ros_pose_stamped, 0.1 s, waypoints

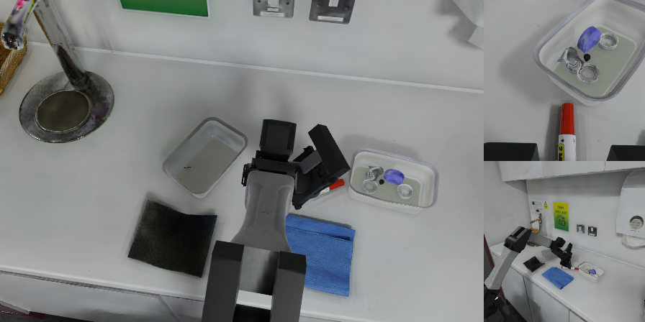R 532 -61 18, 44 -63 -64, -84 -55 -4, 15. Camera 152 6 750, 49 11 -86, 21 -98 0
pose: {position: {x: 0.5319, y: -0.0606, z: 0.0179}, orientation: {x: 0.792, y: -0.439, z: 0.382, w: 0.187}}
gripper: {position: 0.0155}

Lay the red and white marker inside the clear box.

pose: {position: {x: 0.5254, y: -0.0483, z: 0.0580}, orientation: {x: 0.791, y: -0.439, z: 0.384, w: 0.187}}
gripper: {position: 0.0000}
